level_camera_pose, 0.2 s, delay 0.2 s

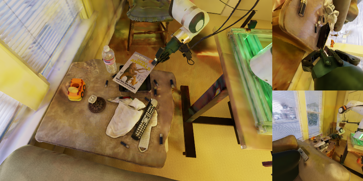R 106 652 508, -71 54 -46, -46 -84 -28, 18. Camera 721, 0 89 45, 100 0 0
R527663377429554454454416472018

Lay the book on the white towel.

R526653377419523447481403487000
